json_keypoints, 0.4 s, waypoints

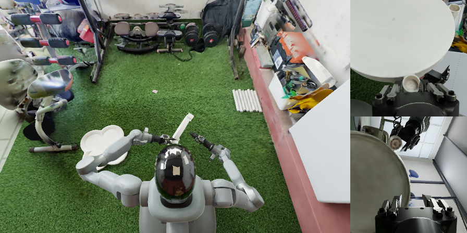R 453 -105 408, 50 83 25, -21 -16 96, 45. L 402 28 376, 7 -89 -45, 26 -42 87, 35. Camera -93 -9 1641, 49 2 -87, 2 -100 -1
{"right": {"points": [392.5, -204.4, 378.3, 459.8, -99.7, 376.5, 445.7, -110.0, 439.4]}, "left": {"points": [393.3, 135.0, 429.7, 409.0, 16.6, 399.7, 394.4, 39.7, 351.8]}}

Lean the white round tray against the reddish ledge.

{"right": {"points": [434.9, -144.4, 394.9, 498.2, -37.4, 394.6, 482.9, -47.8, 456.6]}, "left": {"points": [393.3, 134.9, 429.9, 404.4, 23.8, 384.7, 399.1, 32.2, 367.3]}}
